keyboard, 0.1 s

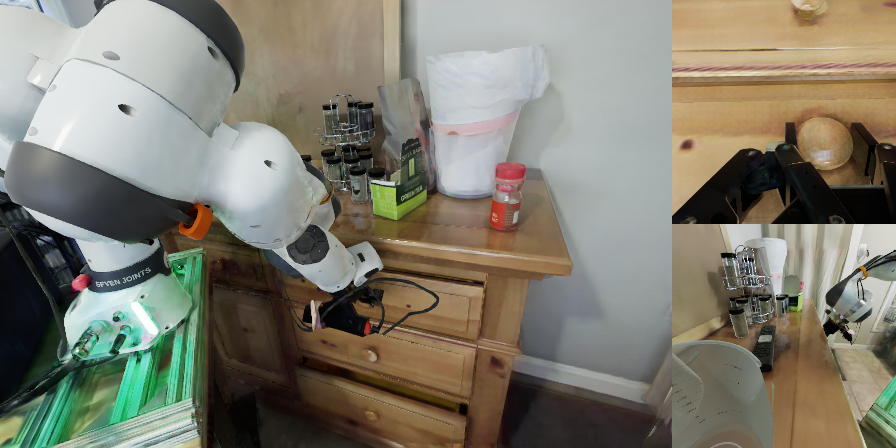R 13 539 634, 25 81 53, -91 0 42, 43. Camera 352, -5 45 89, 99 10 0

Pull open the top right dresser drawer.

> a7 s16 x39
